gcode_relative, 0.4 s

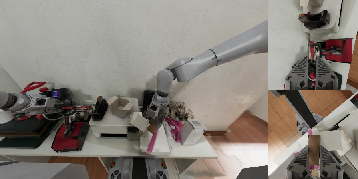R 208 -99 223, -4 4 -100, 63 78 1, 48. L 270 529 314, 64 6 -76, -76 -6 -64, 36. Base. Camera -115 25 703, 84 2 -54, 1 -100 -1

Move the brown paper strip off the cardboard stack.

T1 G91 G1 X-13.8 Y-31.3 Z-40.1 A-0.1 B-0.5 C0.0 S44.0
T2 G91 G1 X-1.2 Y-0.4 Z-0.8 A-0.1 B0.1 C0.1 S37.3
